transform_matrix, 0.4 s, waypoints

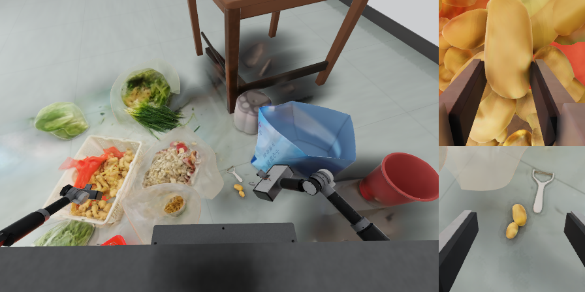R 469 -147 286, 42 45 -79, 74 -67 1, 50. L 477 734 70, 22 29 -93, -4 -95 -30, 24. Base. Camera 145 -3 1097, 53 1 -85, -1 -100 -3
right matrix: 0.528 0.741 0.416 0.469 0.589 -0.672 0.449 -0.147 0.612 0.008 -0.791 0.286; gripper: 0.050
left matrix: 0.975 -0.040 0.219 0.477 -0.104 -0.952 0.288 0.734 0.197 -0.304 -0.932 0.070; gripper: 0.024
base: 0.000 0.000 0.000

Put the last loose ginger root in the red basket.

right matrix: 0.527 0.740 0.417 0.469 0.588 -0.672 0.449 -0.147 0.613 0.009 -0.790 0.286
left matrix: 0.976 -0.035 0.217 0.461 -0.097 -0.954 0.285 0.724 0.197 -0.299 -0.934 0.200; gripper: 0.015
